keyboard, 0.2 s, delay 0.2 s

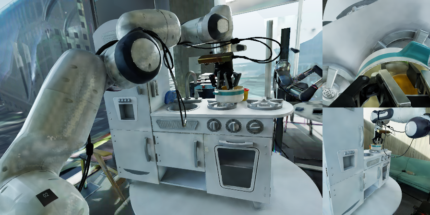R 265 156 769, 4 100 2, -68 1 73, 37. Camera 220, -2 24 97, 99 10 0

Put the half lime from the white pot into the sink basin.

> r12 s1 i1 l1 x34
